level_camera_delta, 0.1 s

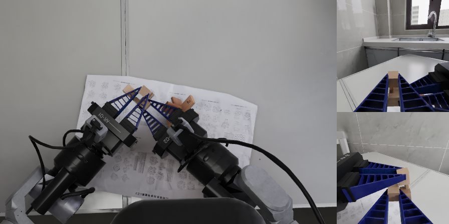R -50 1007 221, -74 9 67, 67 -1 74, 19. L -55 976 240, 67 -11 74, 74 1 -67, 19. Camera 1129, 0 98 20, 100 0 0

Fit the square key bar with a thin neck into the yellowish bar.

R501500500500500500481 L497501499500500500481
